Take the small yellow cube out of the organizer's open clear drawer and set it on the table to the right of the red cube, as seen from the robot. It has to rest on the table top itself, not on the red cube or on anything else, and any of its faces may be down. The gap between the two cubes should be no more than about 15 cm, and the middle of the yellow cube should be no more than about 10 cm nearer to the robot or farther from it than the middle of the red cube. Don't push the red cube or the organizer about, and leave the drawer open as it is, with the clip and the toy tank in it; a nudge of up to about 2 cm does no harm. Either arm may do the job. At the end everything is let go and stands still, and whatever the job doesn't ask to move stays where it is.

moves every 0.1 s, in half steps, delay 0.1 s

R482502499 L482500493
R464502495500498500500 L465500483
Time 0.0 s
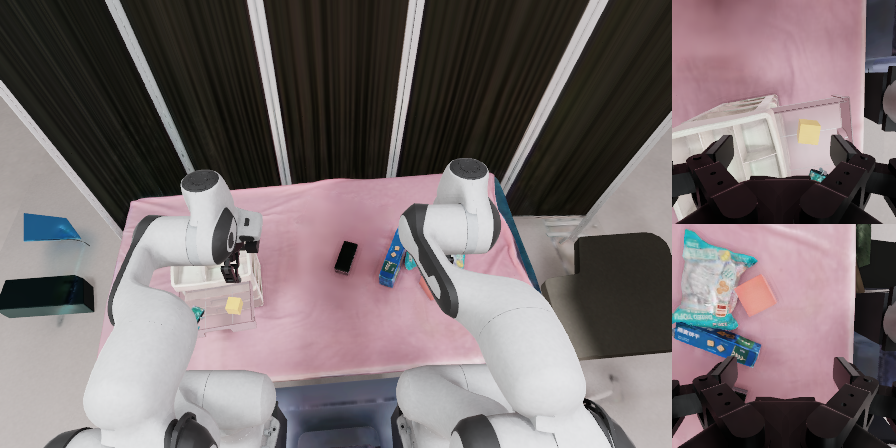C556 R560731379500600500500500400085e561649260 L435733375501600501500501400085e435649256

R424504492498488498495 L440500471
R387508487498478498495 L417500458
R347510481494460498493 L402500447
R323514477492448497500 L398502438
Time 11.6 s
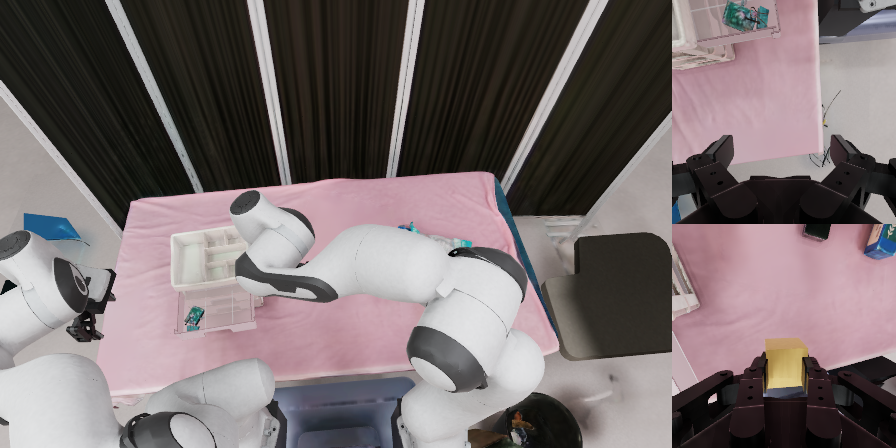C556 R476749370520598495597480490027e547642301 L361733340501600500500500400085e438653250

R673532515507498511490
R671534515507498511490
R669534515507498511490
R665534516507498511490
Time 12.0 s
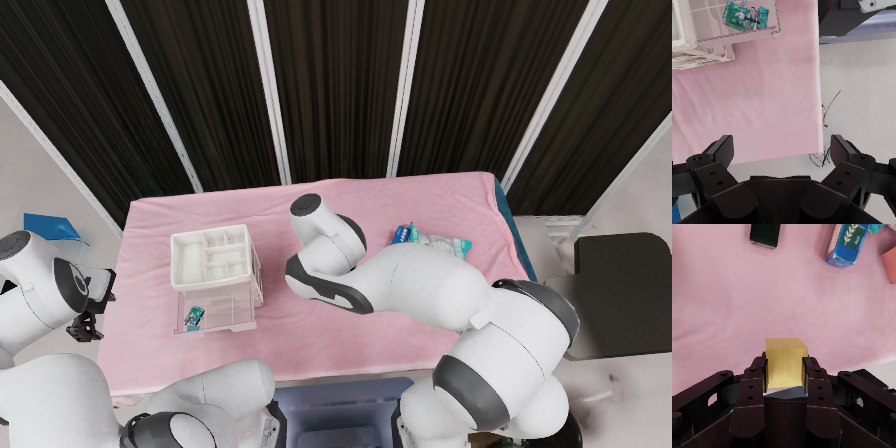C556 R504755373517598495598482489027e556641289 L361733340501600500500500400085e438653250

R665532516507498511490
R665532520507498509490
R667530523508496507490
R670530527510494505490
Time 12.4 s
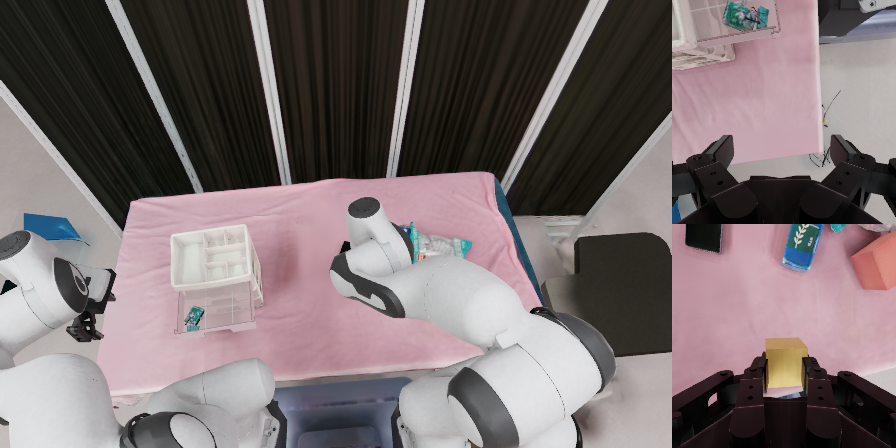C556 R529762374511599494598488487026e561642281 L361733340501600500500500400085e438653250

R672530529510494503490
R672532531510494501490
R672532531508494501490
R674532531508494501490
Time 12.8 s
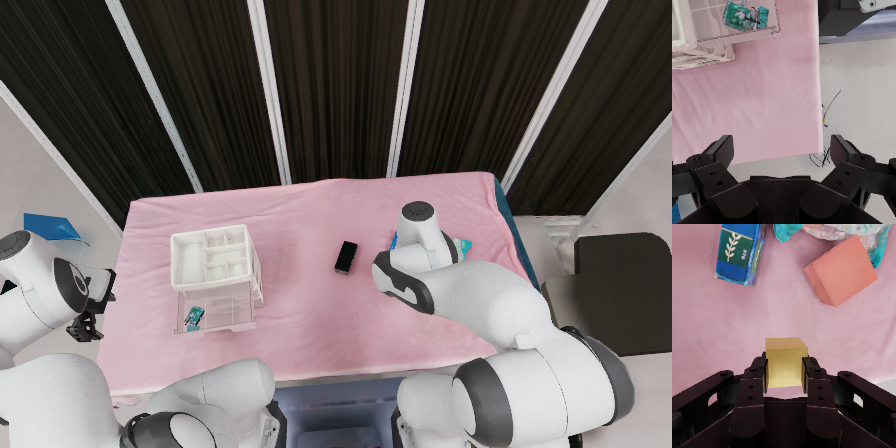C556 R555767377508600496599491487026e563642279 L361733340501600500500500400085e438653250

R674538533506494498490
R676546537504494498490
R674562539500494496490
R673576541498494494490
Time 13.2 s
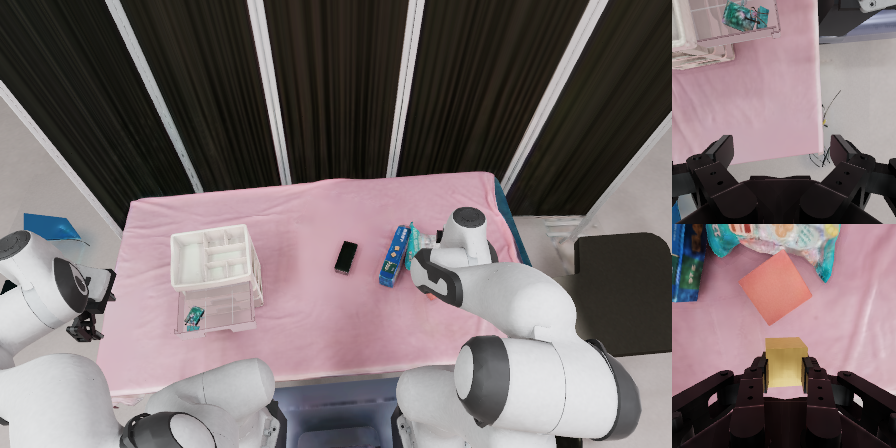C556 R580772378504600500599496487026e565642284 L361733340501600500500500400085e438653250

R661596542497494492490
R651614543497494490490
R613622539495494490490
R578626534495494492490
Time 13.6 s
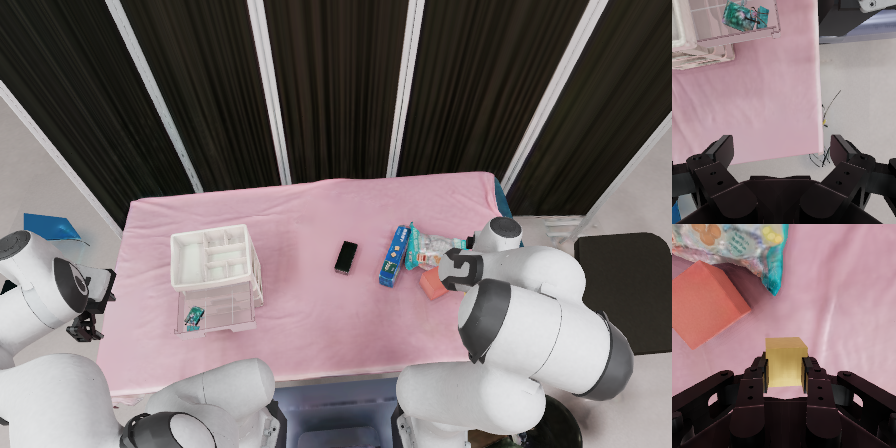C556 R600784380505600501599495487026e568642302 L361733340501600500500500400085e438653250

R544606531495494492490
R526582530494494494490
R516558531496496494490
R510542533500496496490
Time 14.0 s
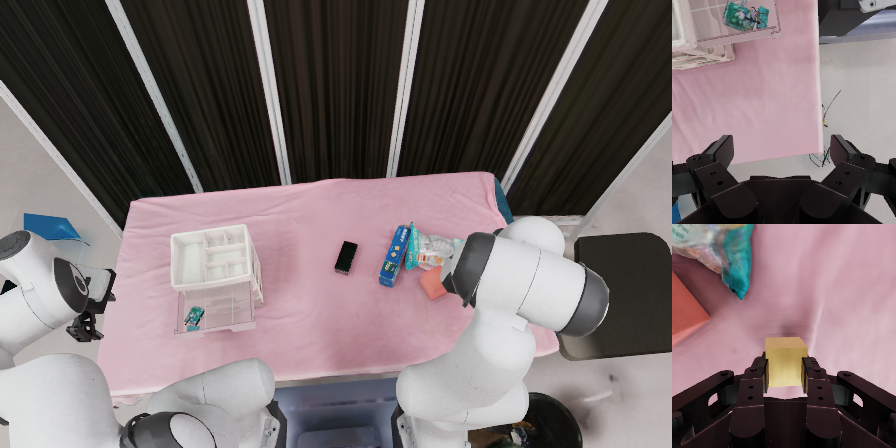C556 R605798380506600498599493487026e569645320 L361733340501600500500500400085e438653250

R510526533502496496490
R510518529502494496490
R512512525502494496490
R512508525502496496490
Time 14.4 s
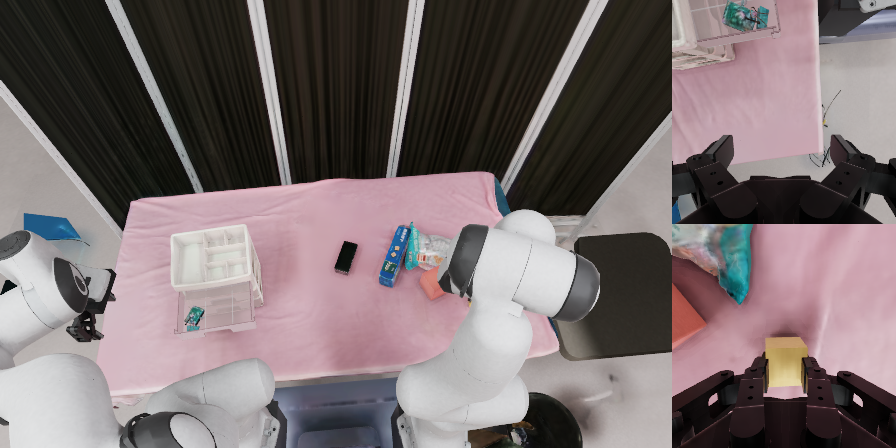C556 R604800381507600498599493488026e569646324 L361733340501600500500500400085e438653250

R512508525
R510508523
R508510521
R507510515
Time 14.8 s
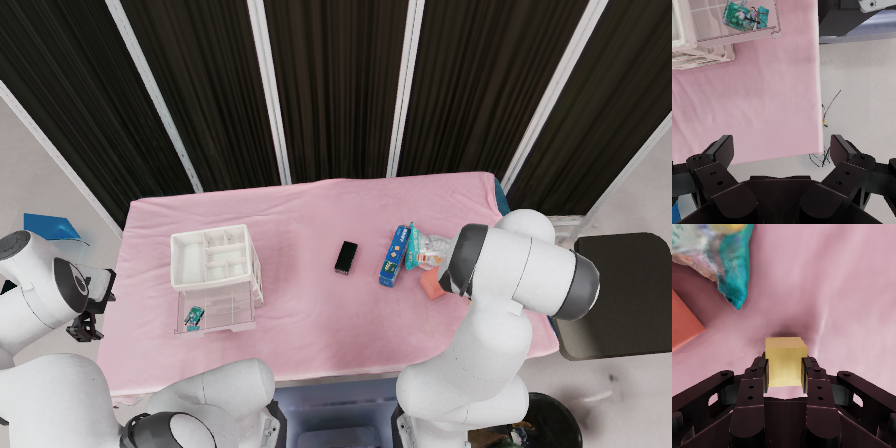C556 R605800383508600499599492488026e569647325 L361733340501600500500500400085e438653250

R503508508
R502504504
hold
R498496500
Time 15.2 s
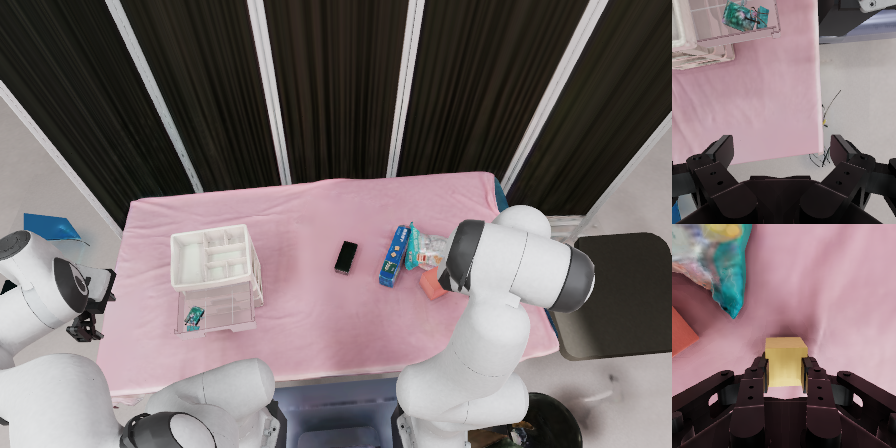C556 R606802384508600499599491489026e569648328 L361733340501600500500500400085e438653250

R496494498
R496494498
R496496498
R496496498
R496496498
R496496498
R496496498
R496494498500500500535
R496494498500500500535
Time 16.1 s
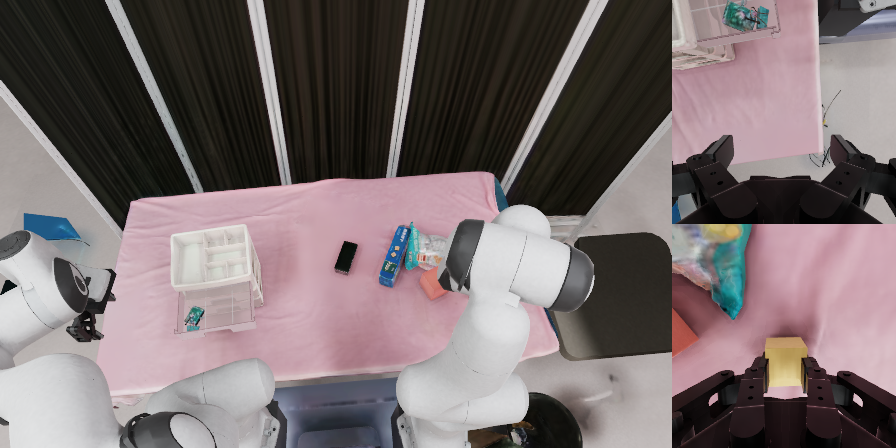C556 R606802384508600499599491489025e569648328 L361733340501600500500500400085e438653250

R498494498500500500535
R498496496500500500527
R500496494500500500514
R500498494
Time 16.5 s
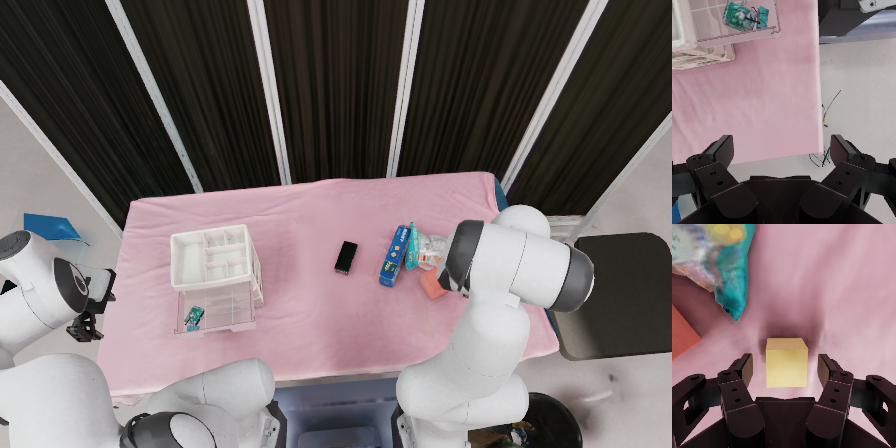C556 R606801385508600499599491489060e569647328 L361733340501600500500500400085e438653250

R500498496
hold
hold
hold
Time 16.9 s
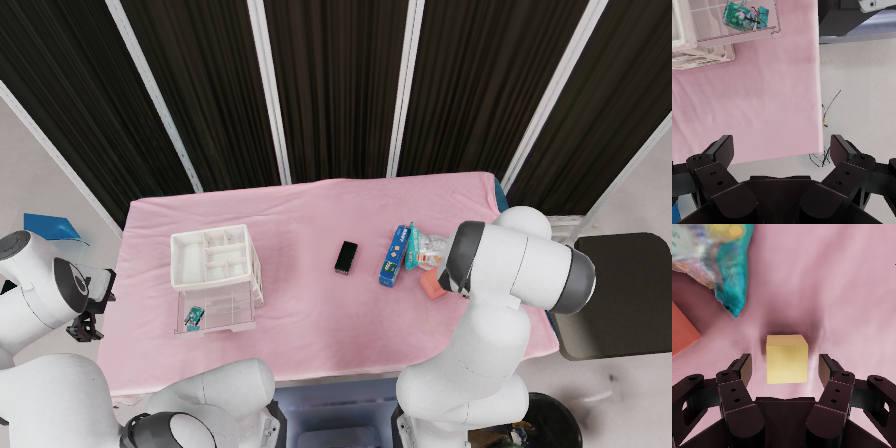C556 R606801384508600499599492489060e569647327 L361733340501600500500500400085e438653250

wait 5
R502486500
R502472500
R500440500
R498412502
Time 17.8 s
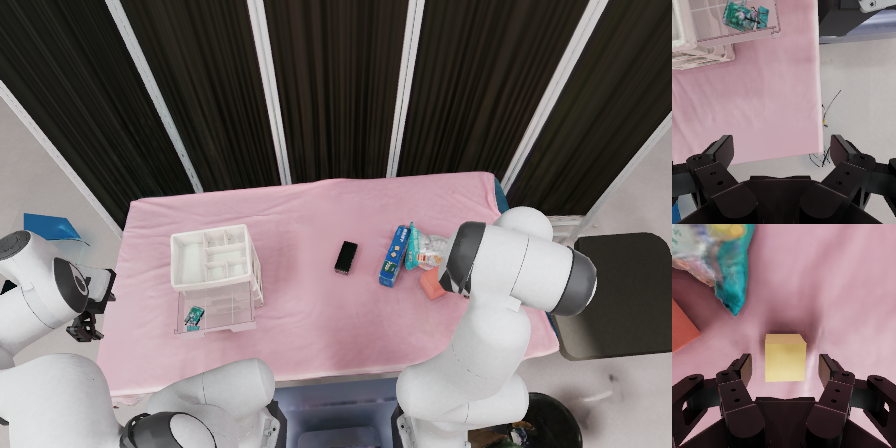C556 R606799384509600499599491491060e569646323 L361733340501600500500500400085e438653250

R496392504
R494382504
R494400504
R496420502
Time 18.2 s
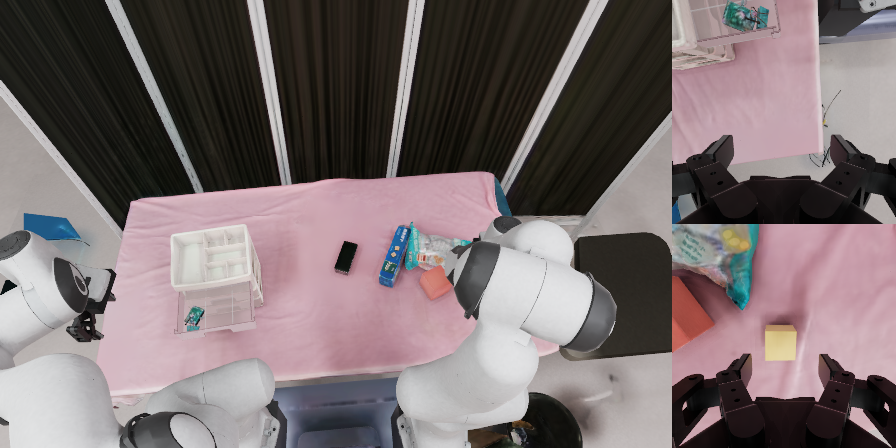C556 R606784384509600498599491491060e569642310 L361733340501600500500500400085e438653250

R498454500
R500480498
R502498498
R502504496
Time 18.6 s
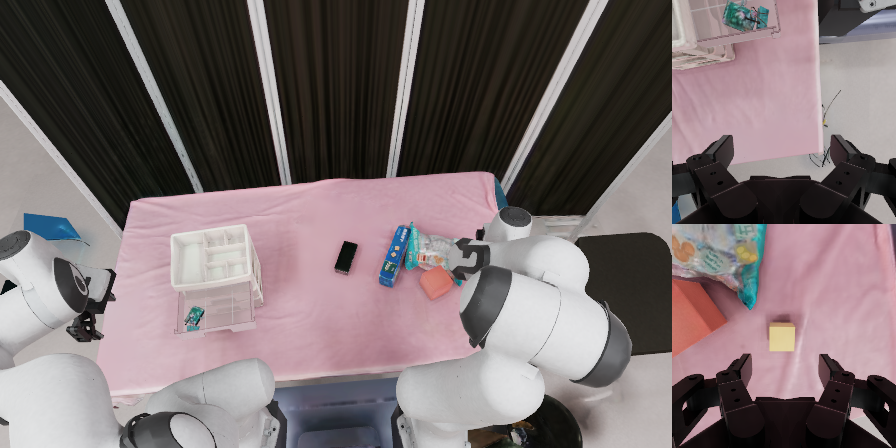C556 R605778384508600500599492491060e569641301 L361733340501600500500500400085e438653250

R502504498
R504504500
R504502500
R504502502
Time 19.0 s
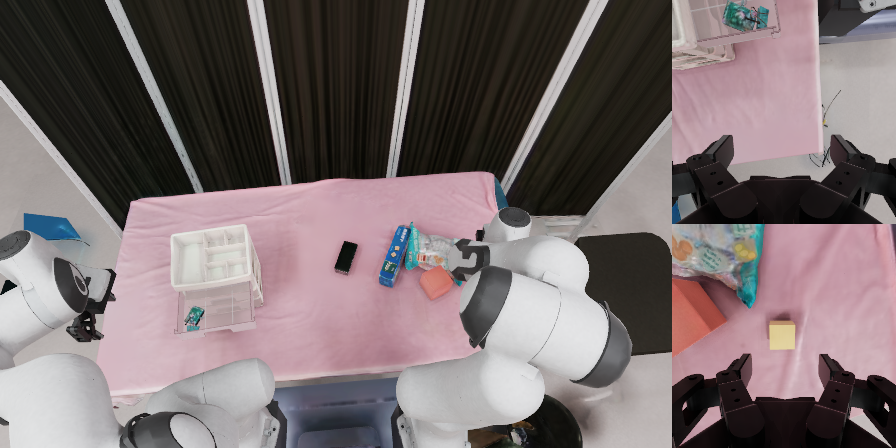C556 R605778384508600499599492490060e569641301 L361733340501600500500500400085e438653250

R504502502
hold
hold
hold
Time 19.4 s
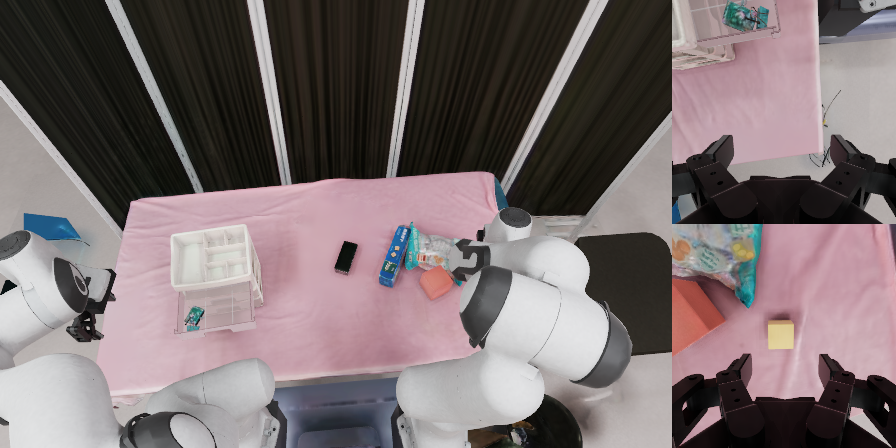C556 R606778384508600499599492489060e569641301 L361733340501600500500500400085e438653250

hold
hold
hold
R502500504
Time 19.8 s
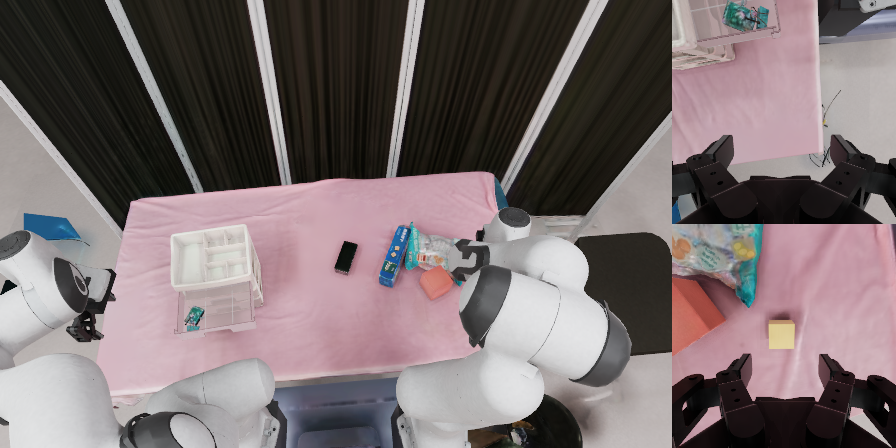C556 R606779384508600499599492490060e568641301 L361733340501600500500500400085e438653250

R502498504
hold
hold
hold
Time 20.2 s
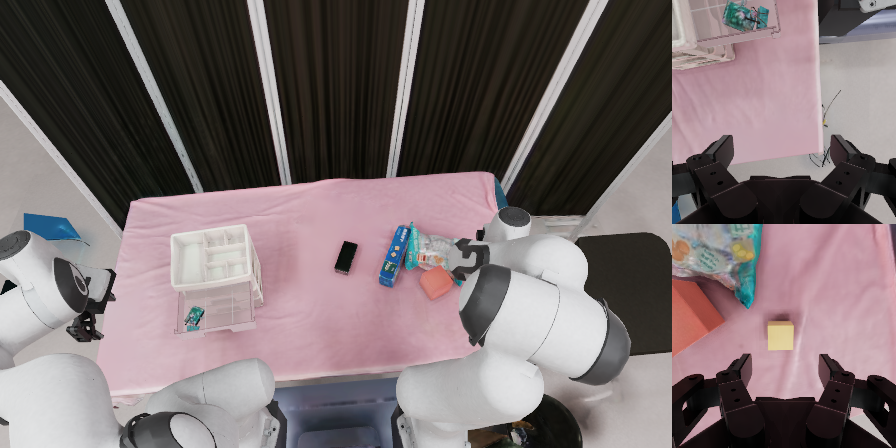C556 R606779384509600499599491490060e568641301 L361733340501600500500500400085e438653250

hold
hold
hold
hold
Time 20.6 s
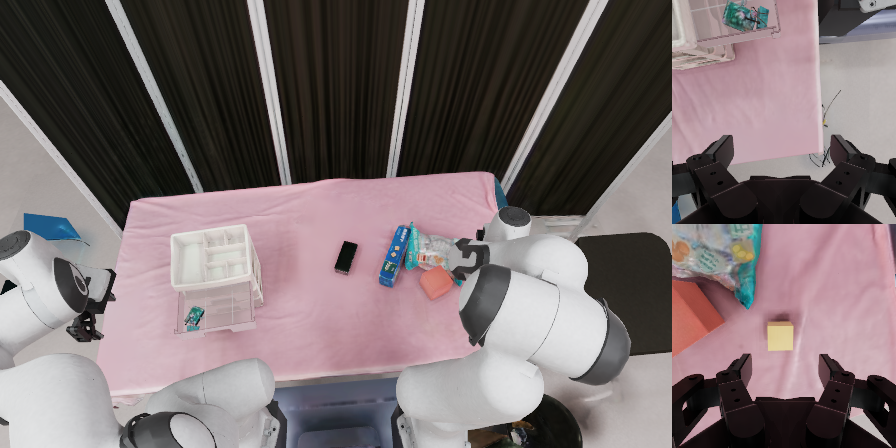C556 R606779384509600499599491490060e568641301 L361733340501600500500500400085e438653250

hold
hold
hold
hold
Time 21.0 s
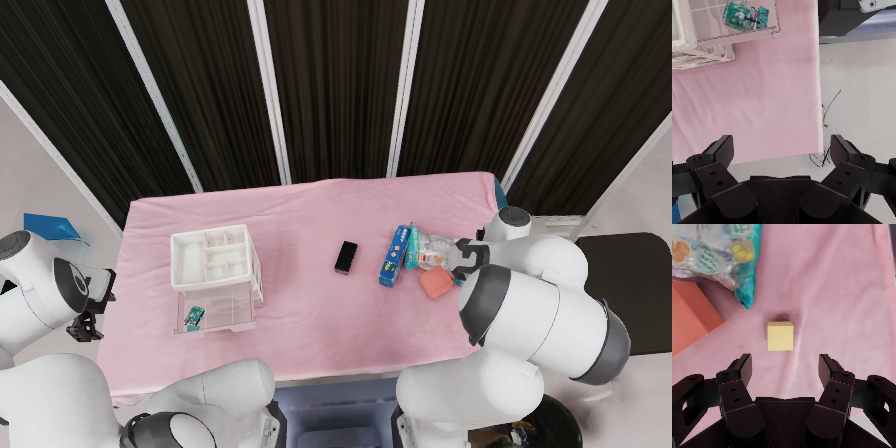C556 R606779384509600499599491490060e568641301 L361733340501600500500500400085e438653250

hold
hold
hold
hold
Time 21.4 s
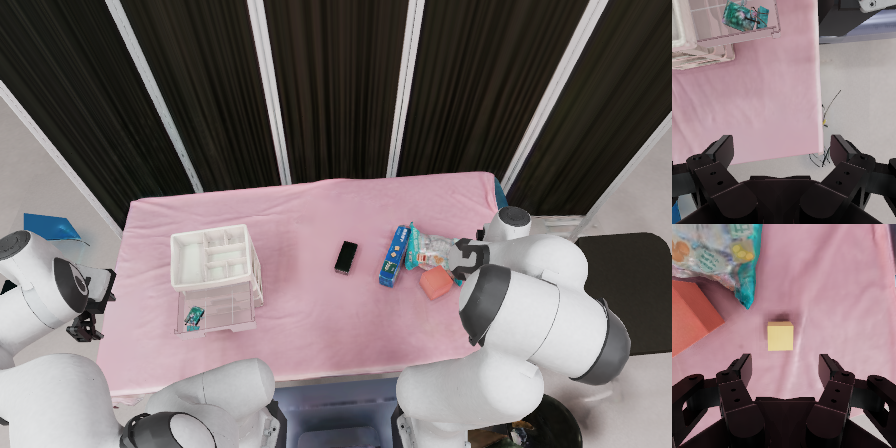C556 R606779384509600499599491490060e568641301 L361733340501600500500500400085e438653250

done
